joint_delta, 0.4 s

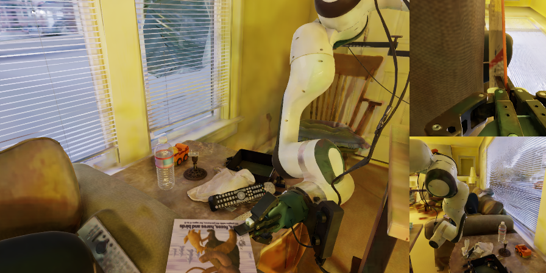R joints -13 80 28 -121 116 108 -119, 369 421 158, 42 91 3, -3 -2 100, 5. Camera 203 788 544, 52 -75 -40, -83 -56 -1

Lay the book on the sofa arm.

R507510498506513505484495
